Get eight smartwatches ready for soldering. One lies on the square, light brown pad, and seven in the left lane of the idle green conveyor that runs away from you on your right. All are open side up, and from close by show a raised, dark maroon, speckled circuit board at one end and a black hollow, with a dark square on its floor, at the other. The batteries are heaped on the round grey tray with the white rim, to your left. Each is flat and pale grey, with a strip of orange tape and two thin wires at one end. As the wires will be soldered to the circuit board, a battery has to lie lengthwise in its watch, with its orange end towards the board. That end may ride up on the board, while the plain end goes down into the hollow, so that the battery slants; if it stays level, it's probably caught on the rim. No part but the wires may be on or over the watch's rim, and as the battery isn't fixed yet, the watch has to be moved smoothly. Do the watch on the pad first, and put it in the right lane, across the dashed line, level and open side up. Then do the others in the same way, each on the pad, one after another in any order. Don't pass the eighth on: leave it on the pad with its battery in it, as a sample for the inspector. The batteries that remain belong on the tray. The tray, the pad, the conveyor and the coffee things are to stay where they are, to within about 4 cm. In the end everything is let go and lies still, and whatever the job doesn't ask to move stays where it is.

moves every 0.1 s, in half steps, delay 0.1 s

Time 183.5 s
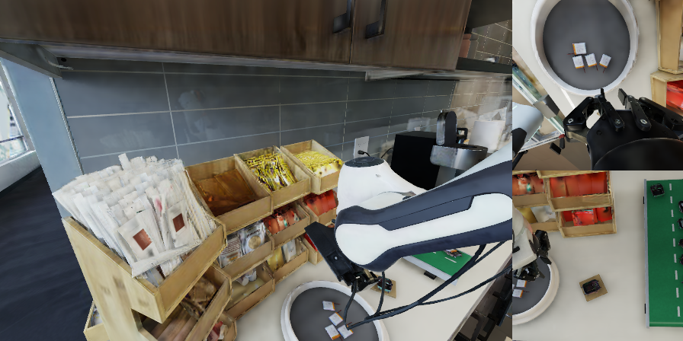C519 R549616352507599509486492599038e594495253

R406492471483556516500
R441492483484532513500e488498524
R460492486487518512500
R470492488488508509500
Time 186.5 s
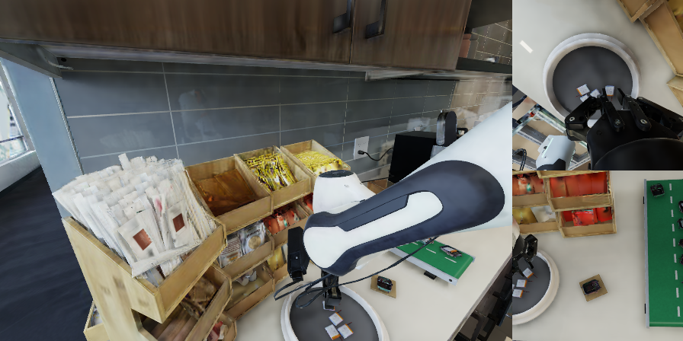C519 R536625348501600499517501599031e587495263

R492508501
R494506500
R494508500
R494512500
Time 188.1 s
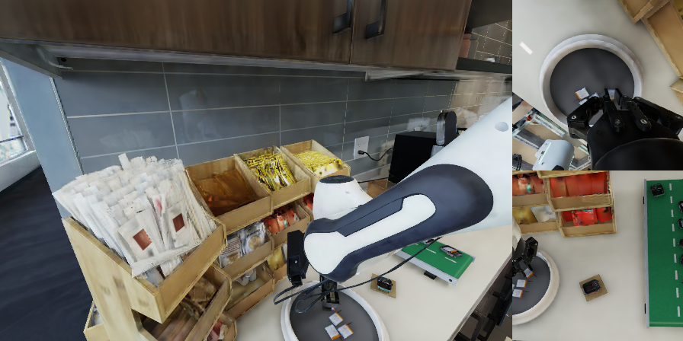C519 R535627348500600500517500599021e587495266

R502492499500502500479
R502482499500500500479
R502454499
R501426497
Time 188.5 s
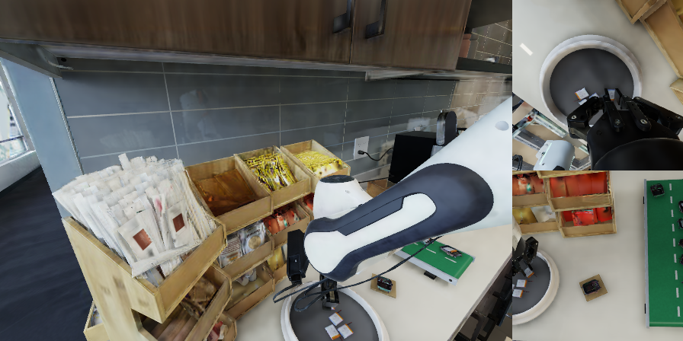C519 R535627349499600500518500598021e587494265

R502426495
R502432495
R503452497502496495490
R505466496501496493490
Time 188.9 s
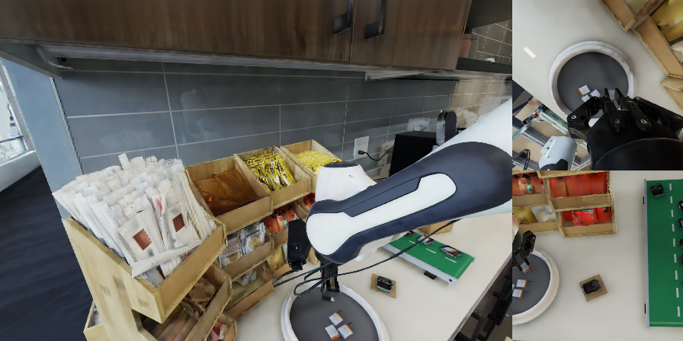C519 R534619349497600499519501598021e590494262

R507476495501498493490
R507478495500498494490
R505480496
R505480496
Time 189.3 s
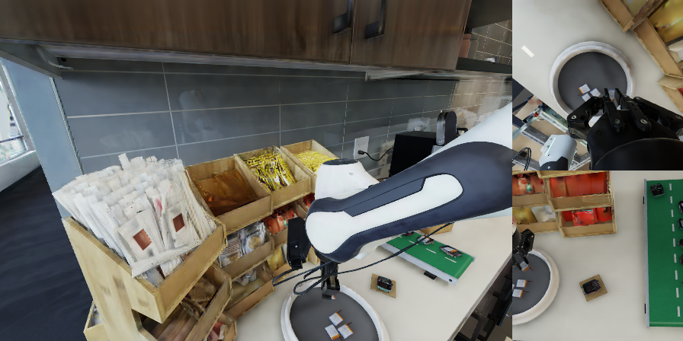C519 R535618349498600500519500598021e590494260

R503482497
R504488499
R504494500
R504500500
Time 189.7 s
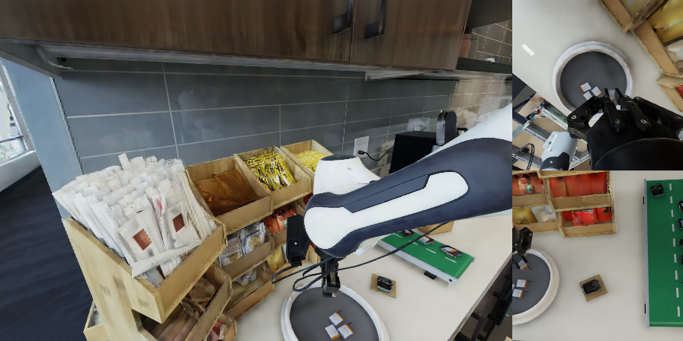C519 R535616348500600500518500598021e590495258

hold
hold
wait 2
R510502503498492501490
R519502505498486501490
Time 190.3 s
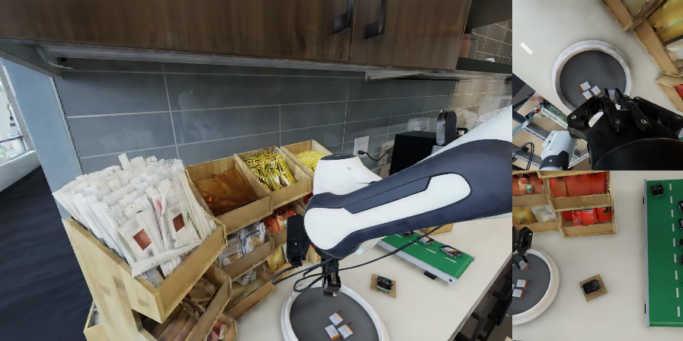C519 R535615348501600500518500598021e590495257

R563504518499454503490
R604506528499424503490
R639508535499400503490
R610514527499418503490
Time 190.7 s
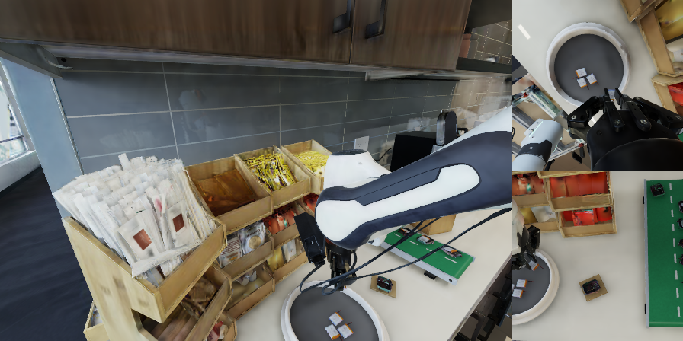C519 R545614352501600500494500600021e593494257

R620516532499406503490
R630520534501392502490
R653520542501378504490
R635536536501394504490
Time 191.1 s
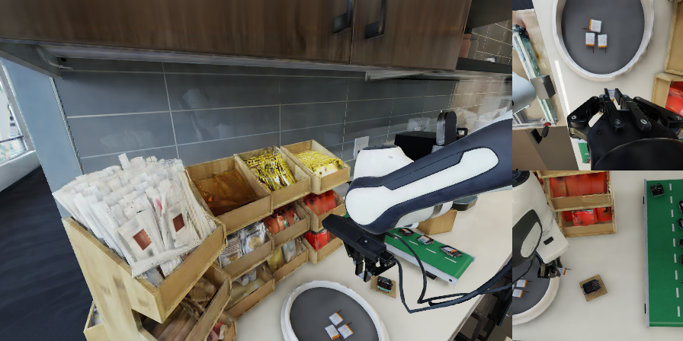C519 R564614357502600499449502586021e598492259

R610552527501412504490
R564566513501442502490
R525570503501466502490
R502560499501482502490
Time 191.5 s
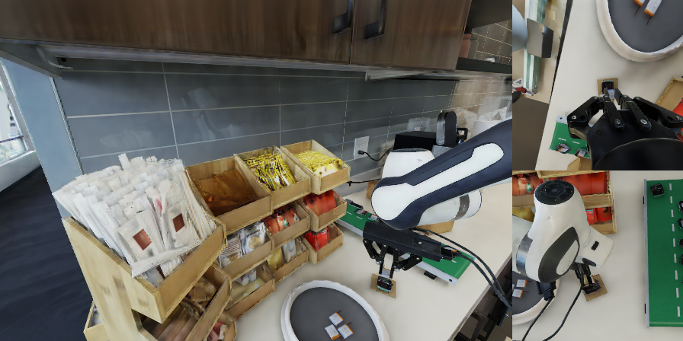C519 R581619362501600499420501560021e603489264

R496546501503488501490
R494534502503492501490
R497524503504494500490
R499518503504494499490
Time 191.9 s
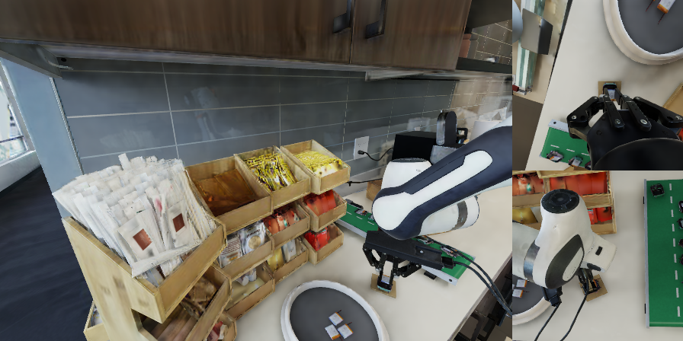C519 R581624362500600498418501557021e604488270

R501514502504494499490
R501514502504494499490
R501514502
R503512501
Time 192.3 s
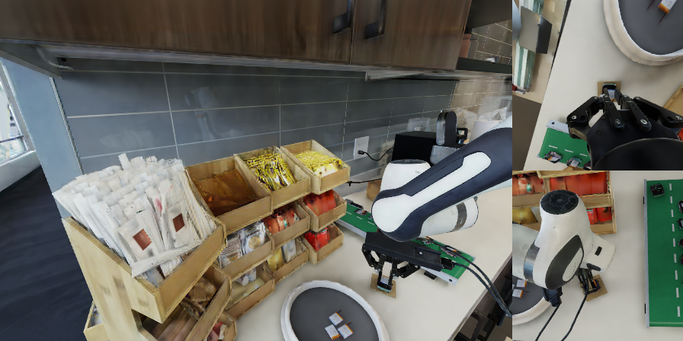C519 R581624362500600499417500556021e604488271

R504510500
R505504502
hold
hold
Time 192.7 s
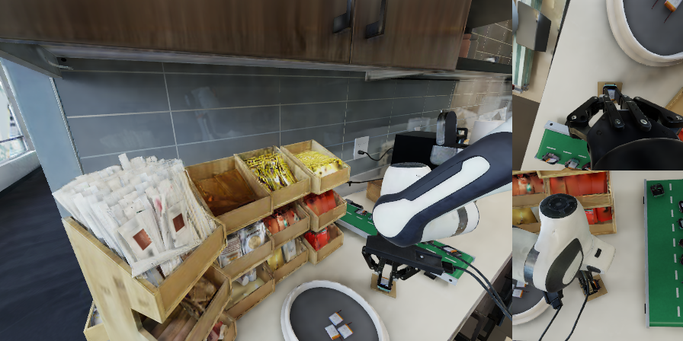C519 R581626362500600500416500554021e604488271

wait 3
R497500499
R495502498
R495502498
R497502497
hold
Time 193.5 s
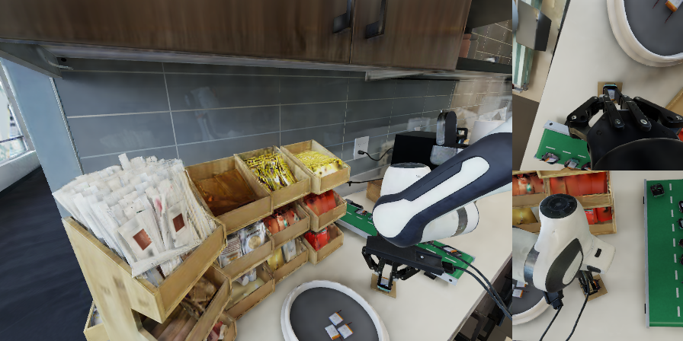C519 R581626362500600500416500554021e604488271

hold
R497502499500502500527
R497502499500502500527
R499502498500502500527
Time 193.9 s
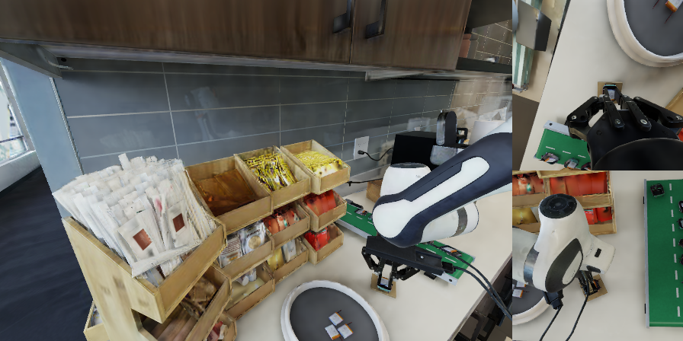C519 R581626362500600500416500554025e604488271

R499502498500502500518
R501508502500502500509
R503512503
R506518504
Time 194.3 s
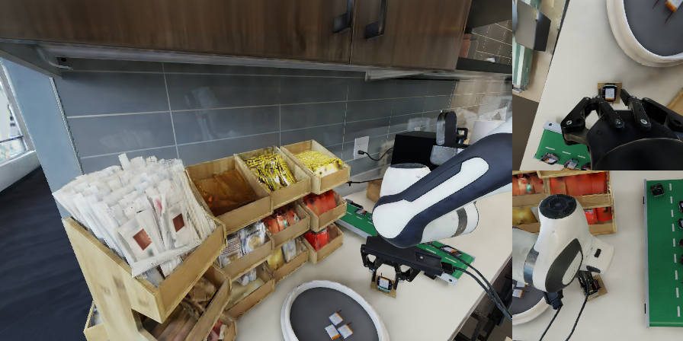C519 R581626362500600500416500554047e604488272

R509520505
R506516504
R503510503
R503504501
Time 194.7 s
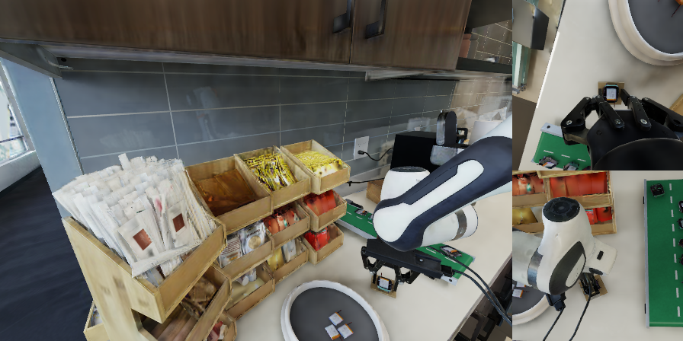C519 R581629362500600500416500554047e604488275

hold
hold
hold
R501498502500502500460
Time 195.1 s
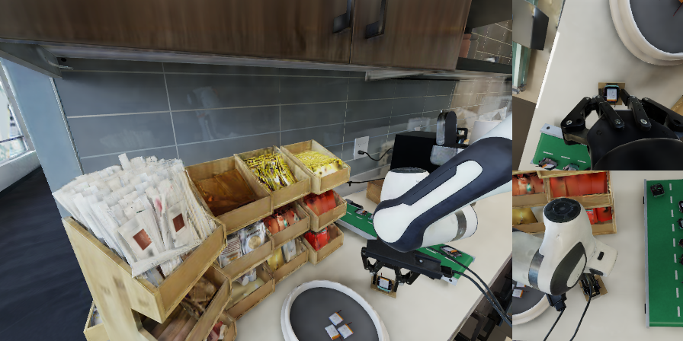C519 R582629362500600500416500554047e604488276

R501500502500500500460
R501500502500500500460
R498500501500500500464
R498494501500500500464
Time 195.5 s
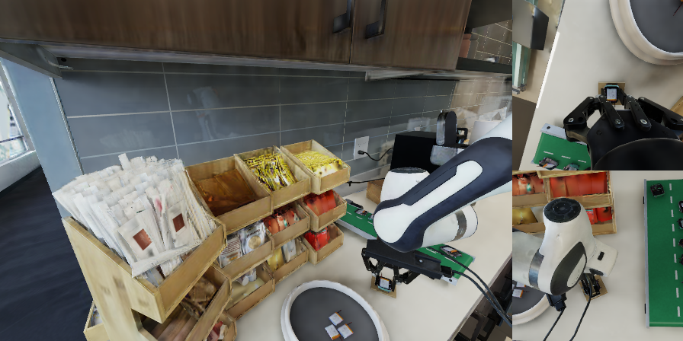C519 R582629362500600500416500555036e604488276

R498488501500500500464
R499464503
R501438502
R507414512498496501490
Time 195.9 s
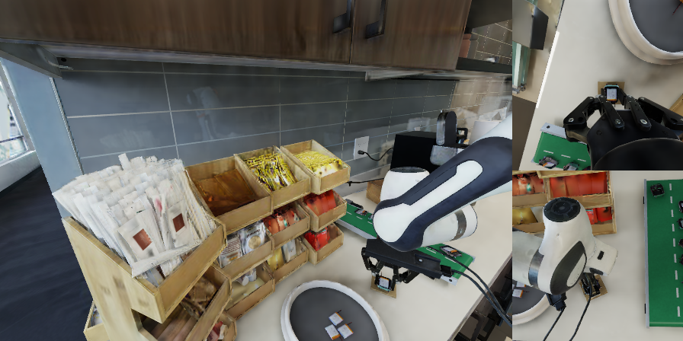C519 R582628363501600500416500555036e604488275

R513398521499490503490
R525410552499476503490
R537430578499466503490
R549458607496456501490
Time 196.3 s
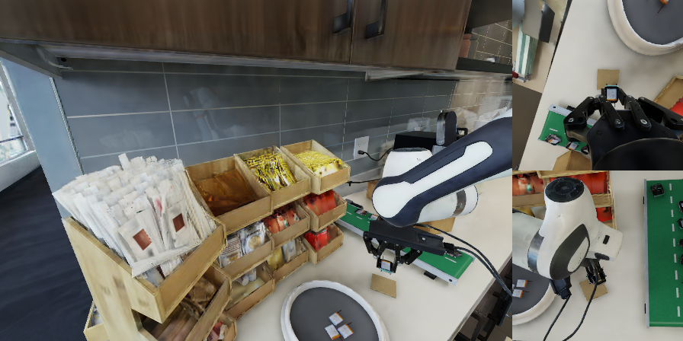C519 R585616369502600502414500550036e604488270

R554480629493450503490
R548498647489446504490
R540508659488446507490
R531512669487446510490
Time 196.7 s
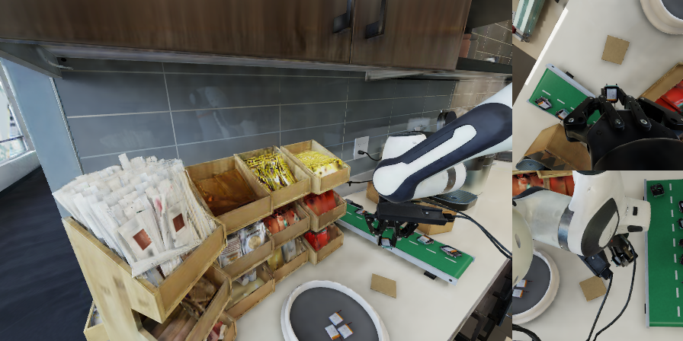C519 R594611387504600505404503529036e608487282

R525514675488444509490
R518512680488444507490
R513512684488444507490
R505512690489444504490
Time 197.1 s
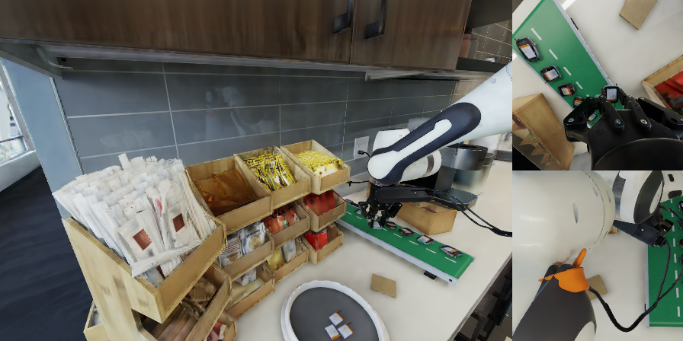C519 R600611412503600504400503502036e619491305

R502514693489444504490
R495516693489446504490
R489520694491446504490
R483522668490454502490
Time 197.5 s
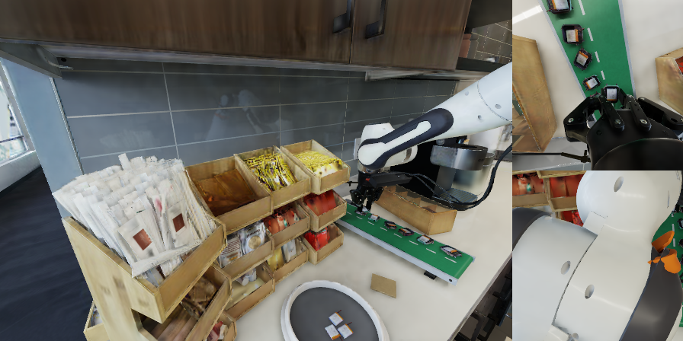C519 R602610439501600504403502476036e628503327

R481524641490462502490
R481532594492474501490
R484536556492482501490
R487546527493486499490
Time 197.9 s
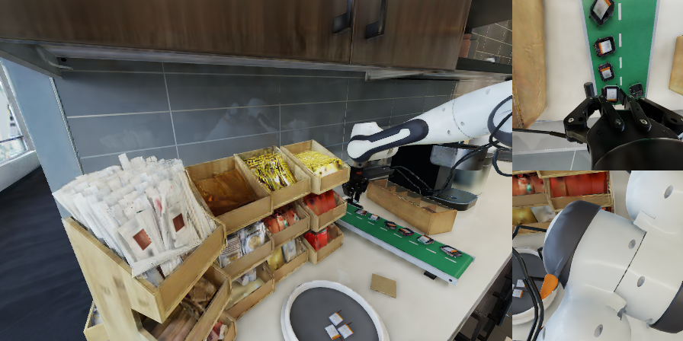C519 R600612459499600503408500461036e630518343

R491550510492490497490
R493544503494492496490
R492536501494492496490
R492528501497492497490
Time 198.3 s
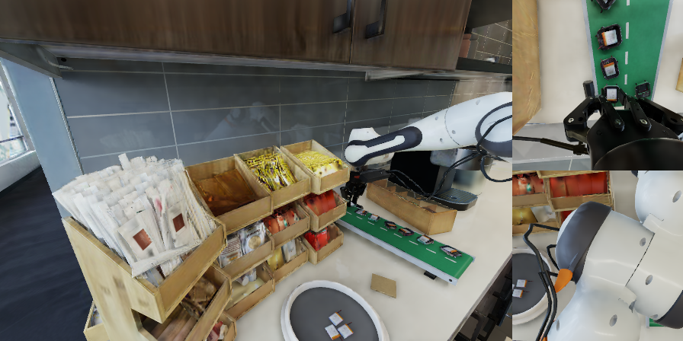C519 R600618461499600501409499459036e630523346

R492522501497492497490
R492518501497492497490
R493518503499492496490
R493516503499492496490
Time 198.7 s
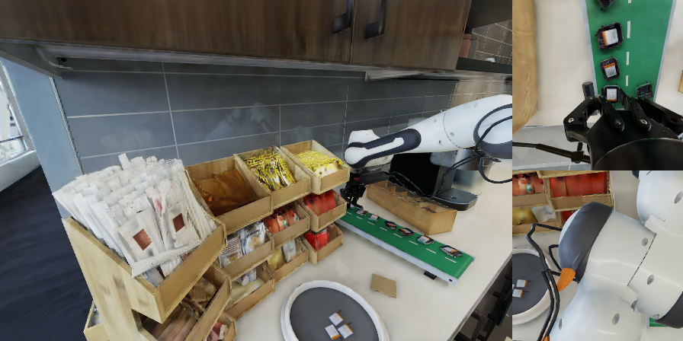C519 R600620461499600501409499459036e630524347

R493514503499492496490
R492514501499492496490
R492512501499494496490
R492512501499494496490
R492512501499494498490
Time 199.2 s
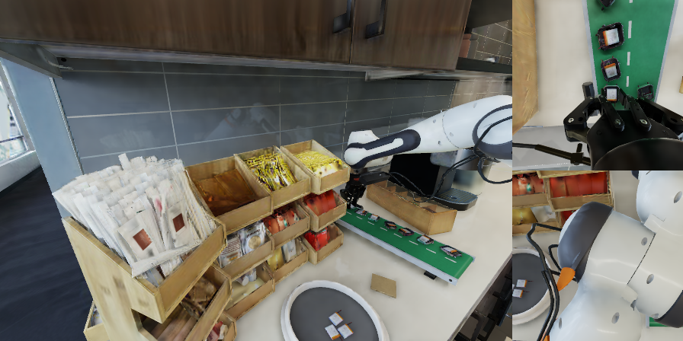C519 R600620461500600500409500458036e629524347

R493508503
R496504501
hold
hold
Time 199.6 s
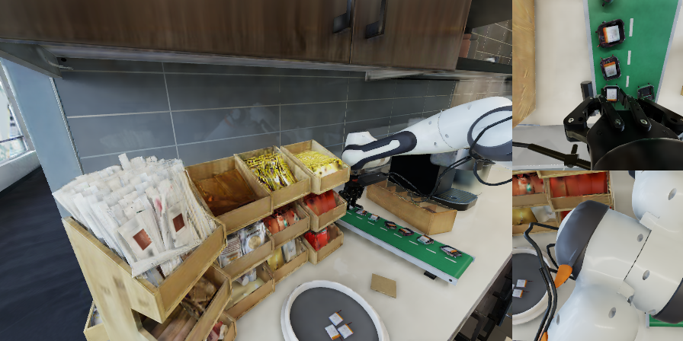C519 R599621461501600500410501456036e628525348

hold
R500502500499502503518
R500502500499502503518
R500488500498500501518
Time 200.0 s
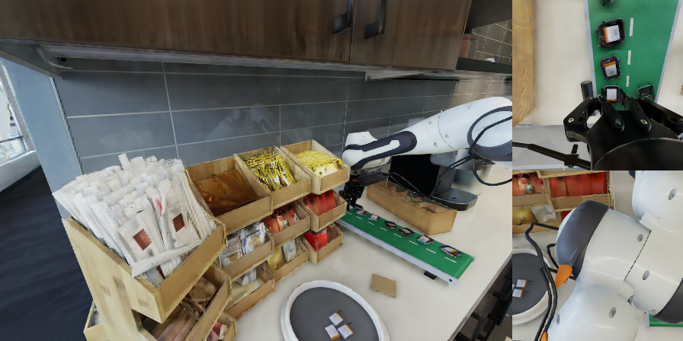C519 R599621461501600500410501456039e628525348

R499476498498500501512
R497454497
R497438493
R485444484493522503500
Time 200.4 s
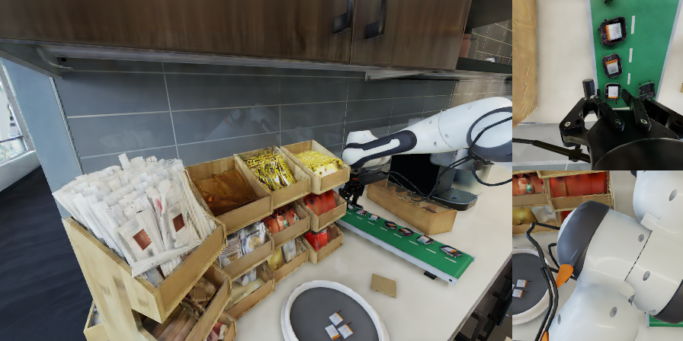C519 R600619463500600501410500456054e628525348

R475456475489542504500
R458472465481576507500
R445482459477602507500
R439486460470620506500
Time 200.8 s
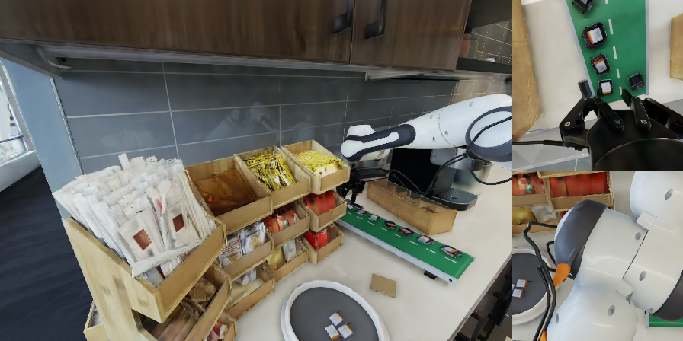C519 R595615461495600497402494479054e627525348

R435488461465630503500
R439490466463626500500
R443494471462620498500
R461496477471590497500
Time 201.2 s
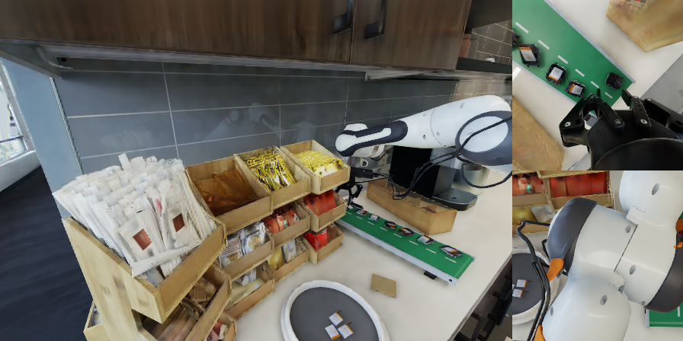C519 R586614456486598487409492541054e623526349

R474496483477562496500
R490496487484536498500
R497494488488520498500
R502494488492512497500
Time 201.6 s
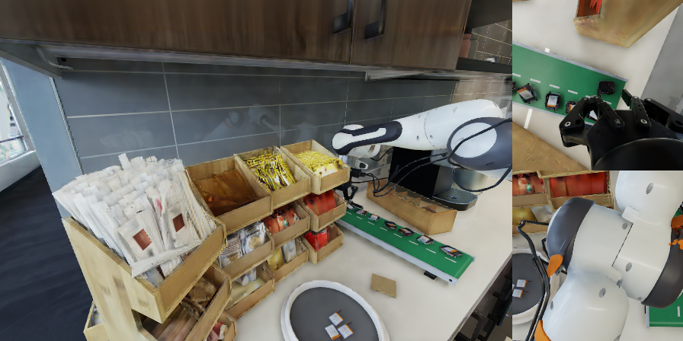C519 R581614455482597483425497566054e621529351

R502494488492508497500
R501494487494508496500
R502494488494506496500
R501494491495504498500
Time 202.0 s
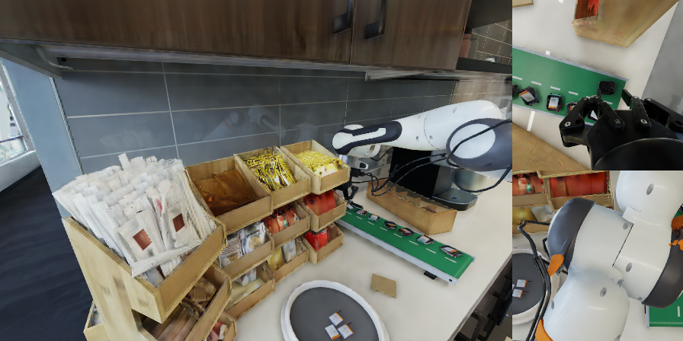C519 R581614455482597482427498568054e621529351

R501496493
R501498497
hold
hold
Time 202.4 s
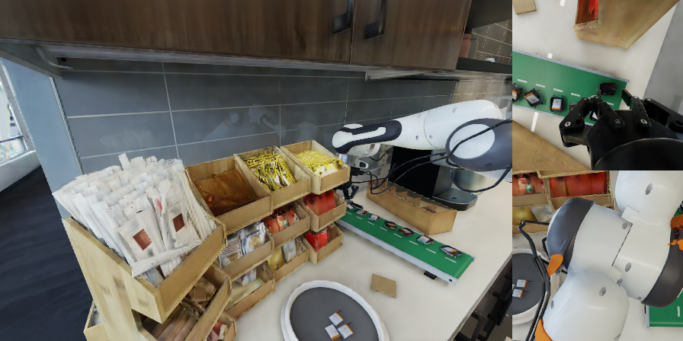C519 R581613454482596481428500569054e620529351

hold
R503500501503494501500
R503500503505488502500
R511500506516460507500
R516500509523434510500
R521500509535406512500
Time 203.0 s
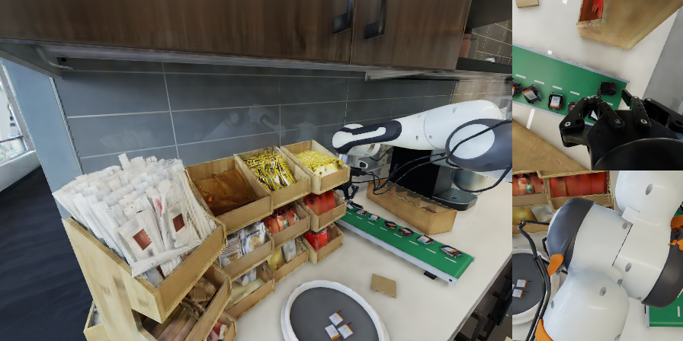C519 R581613454482597481422497562054e621529351

R523500504542388513500
R519498494545378510500
R513496484546372507500
R504492473546370501500
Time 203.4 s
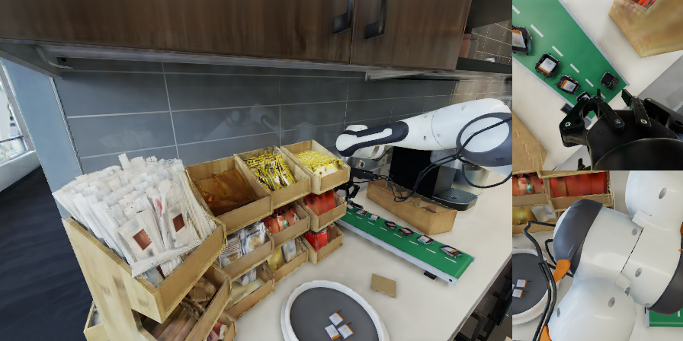C519 R583614458481598490402482513054e625527349

R496492467547368499500
R490494463543382494500
R488496460540394493500
R492510464529424493500
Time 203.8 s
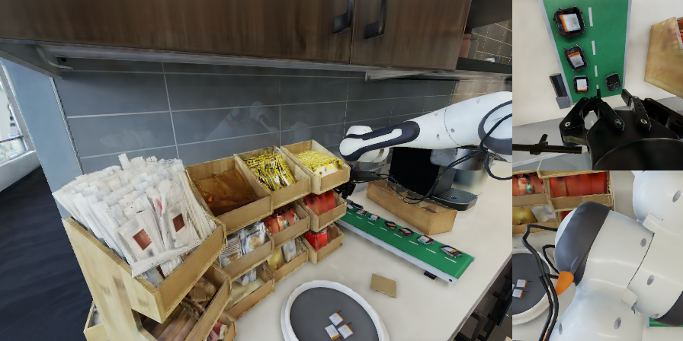C519 R582614457482598499414484452054e630522346

R498522468521450494500
R503524475515470494500
R503520480511480496500
R502508484509486496500
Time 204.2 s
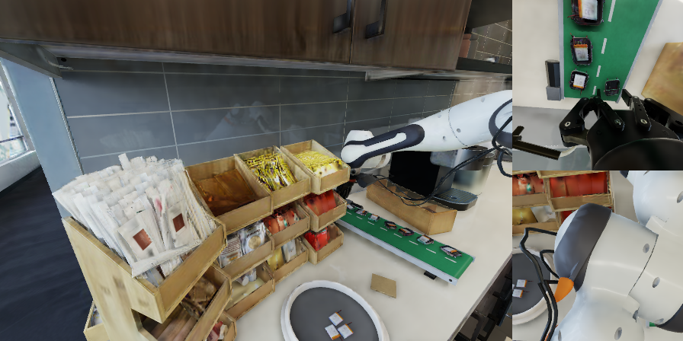C519 R581618454483598502427489432054e632520344

R502498488509490496500
R501494491509490496500
R501492493509492496500
R501498493509492496500
R501504491510492498500
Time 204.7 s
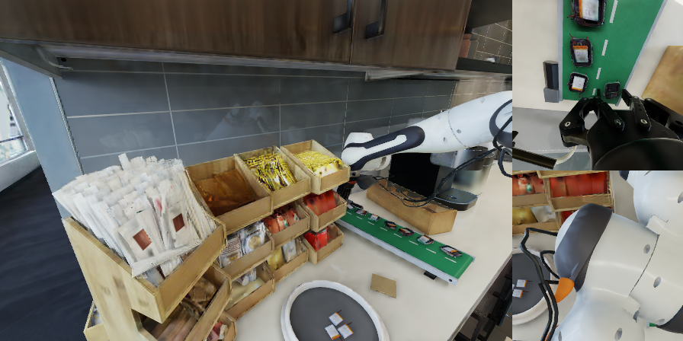C519 R581619454483599503428490431054e632520344

R499510487507492497500
R500514485506492498500
R501508487504494499500
R500504489504494499500
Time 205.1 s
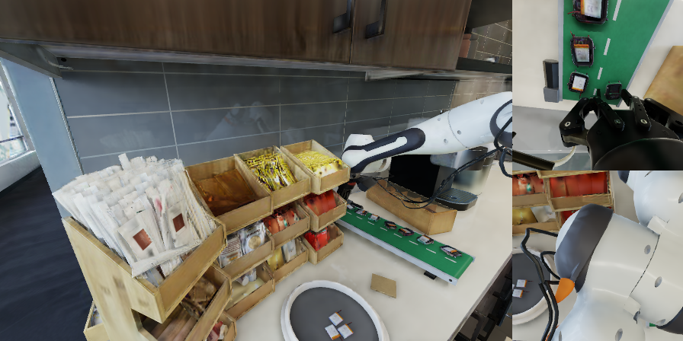C519 R581621454483599504429491430054e632520344

R501502491504494499500
R498500490504494499500
R498500490504494499500
R498500490504494499500
R498500490504496499500
